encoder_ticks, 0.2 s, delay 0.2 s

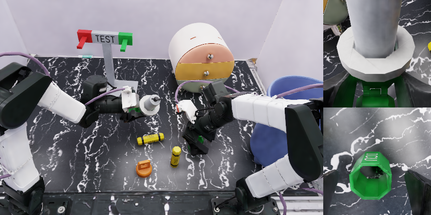R joints 20 76 39 -32 -24 -45, 224 -178 39, 18 49 -85, 93 -36 -1, 86. L joints -29 102 39 45 47 42, 324 5 97, 21 -96 -19, -87 -10 -47, 46. Camera -254 -10 708, 69 -6 -72, -2 -100 6
2273,2918,2491,1686,1772,1536,86,1719,3214,2496,2555,2587,2528,46

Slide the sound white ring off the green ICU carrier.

2277,2870,2621,1517,1768,1532,87,1722,3214,2496,2556,2586,2526,35
